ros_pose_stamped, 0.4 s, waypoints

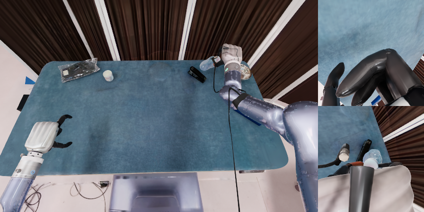R 682 -310 210, 51 27 -82, 84 -36 40, 30, tips 2 94 118, -10 121 148, -15 76 83, -32 81 78, -49 78 72. L 350 358 149, 40 -44 -80, 89 -2 46, 95, tips 10 70 139, 22 153 144, 24 81 83, 41 86 74, 58 82 68. Camera 146 -1 725, 48 -2 -88, -3 -100 1
right_pose: {position: {x: 0.6823, y: -0.3104, z: 0.2100}, orientation: {x: 0.769, y: 0.564, z: 0.297, w: 0.044}}
right_gripper: {position: 0.0300}
right_thumb: {thumb_x: 0.0019, thumb_y: 0.0936, thumb_z: 0.1181}
right_index: {index_x: -0.0100, index_y: 0.1205, index_z: 0.1479}
right_middle: {middle_x: -0.0149, middle_y: 0.0758, middle_z: 0.0830}
right_ring: {ring_x: -0.0319, ring_y: 0.0810, ring_z: 0.0777}
right_little: {little_x: -0.0487, little_y: 0.0782, little_z: 0.0721}
left_pose: {position: {x: 0.3501, y: 0.3581, z: 0.1494}, orientation: {x: 0.714, y: 0.626, z: 0.006, w: 0.314}}
left_gripper: {position: 0.0950}
left_thumb: {thumb_x: 0.0098, thumb_y: 0.0704, thumb_z: 0.1387}
left_index: {index_x: 0.0217, index_y: 0.1531, index_z: 0.1436}
left_middle: {middle_x: 0.0244, middle_y: 0.0812, middle_z: 0.0830}
left_ring: {ring_x: 0.0406, ring_y: 0.0860, ring_z: 0.0739}
left_little: {little_x: 0.0582, little_y: 0.0819, little_z: 0.0680}

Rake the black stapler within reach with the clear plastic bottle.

right_pose: {position: {x: 0.6880, y: -0.3212, z: 0.2074}, orientation: {x: 0.769, y: 0.560, z: 0.304, w: 0.050}}
right_gripper: {position: 0.0000}
right_thumb: {thumb_x: 0.0019, thumb_y: 0.0935, thumb_z: 0.1182}
